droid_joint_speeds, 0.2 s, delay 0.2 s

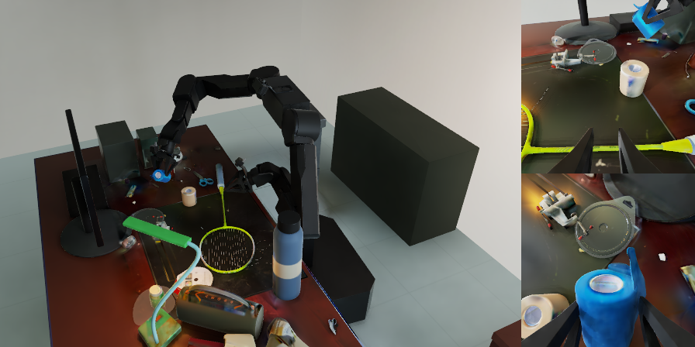R joints -78 30 94 -95 -84 -19 41, 629 -22 129, 41 48 -78, 73 -68 -4, 49. L joints 13 -39 -84 137 -16 73 -56, 387 130 109, 91 -19 -38, -21 -98 -1, 22. Torso joints 100. Base. Camera 749 1665 1252, -25 -79 -56, -95 31 0

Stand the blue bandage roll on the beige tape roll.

[0.69, 0.13, -0.24, -0.37, 0.66, -0.06, -0.96, 0.91, 0.00, 0.00, 0.00, 0.00, 0.00, 0.00, 0.00, 0.77, 0.000, 0.000, 0.000, 0.00]
